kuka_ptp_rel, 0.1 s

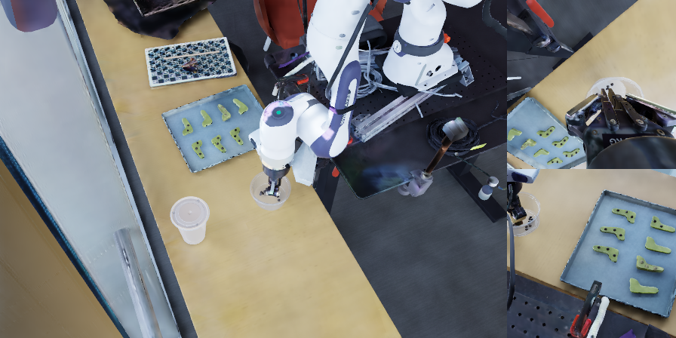R joints 23 46 -3 -122 6 166 49, 496 166 30, -2 -2 -100, 55 83 -3, 12. Camera 849 869 1241, -22 -54 -82, -93 38 0

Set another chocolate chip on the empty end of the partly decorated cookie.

GRIP(12.4)
